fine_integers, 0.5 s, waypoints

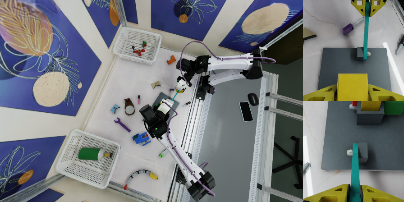R 194 -174 110, 17 67 -72, 97 -25 0, 8. L 256 -28 178, -17 -73 -66, -97 23 0, 22. Camera 293 115 847, 8 -22 -97, -95 -31 -1
19386,-17427,11020,-20204,-15564,-8139,788,25650,-2819,17848,14797,-18765,6725,2200

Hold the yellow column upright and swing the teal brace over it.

19753,-16210,11747,-20370,-15607,-8157,428,25667,-2808,17850,14629,-18771,6715,0
